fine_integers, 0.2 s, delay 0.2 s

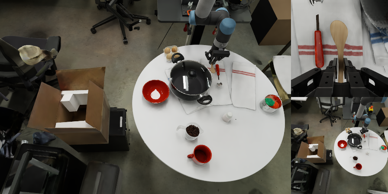R 422 120 64, 6 -1 -100, -6 -100 0, 11. Camera 1234 -305 1106, -47 0 -88, 0 100 0
42193,12008,6421,31328,-867,972,1123

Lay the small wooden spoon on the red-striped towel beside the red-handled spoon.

41836,12285,2898,31306,-847,919,313
